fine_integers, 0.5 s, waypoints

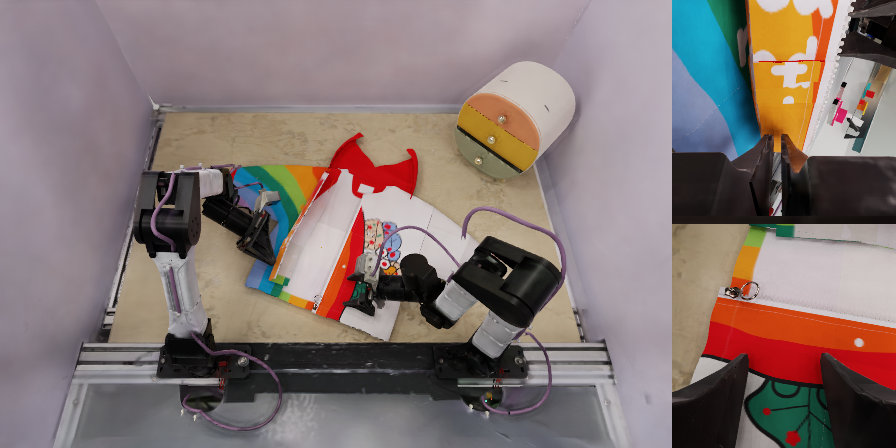R 160 -17 36, 17 93 -32, 98 -18 1, 57. L 236 169 49, -34 -80 -49, -16 -46 87, 7. Camera -148 16 971, 46 0 -89, 0 -100 0
16048,-1682,3621,-15946,-13457,-11530,5651,23627,16852,4919,20561,-3822,-2586,741

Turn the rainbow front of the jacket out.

15676,-2260,2563,-16361,-13453,-11132,5626,23795,17176,4897,20687,-4073,-2401,0
